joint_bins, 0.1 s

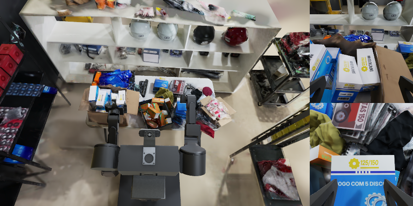R joints -30 11 1 -75 -12 2 73, 571 -277 233, 52 2 -85, 1 -100 -2, 62. L joints 3 -6 2 121 5 2 -53, 441 241 366, 94 3 -34, 3 -100 -2, 99. Camera -174 -9 1439, 50 -1 -87, 2 -100 2

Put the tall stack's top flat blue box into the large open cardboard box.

127 128 129 130 128 128 128 158 128 128 128 128 128 128 128 254
